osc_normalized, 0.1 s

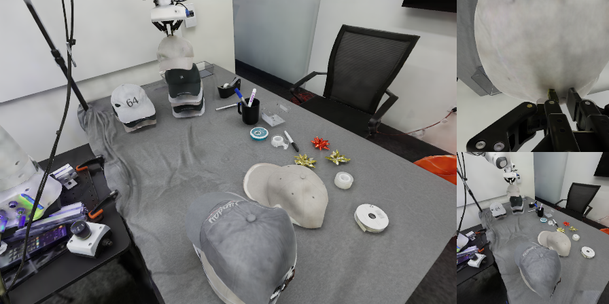R 692 383 337, 14 44 -89, -92 39 4, 17. Camera 265 -715 617, 40 63 -67, 81 -58 -6

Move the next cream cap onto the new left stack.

[-0.006, -0.007, -0.064, -0.004, -0.005, 0.000, 0.99]
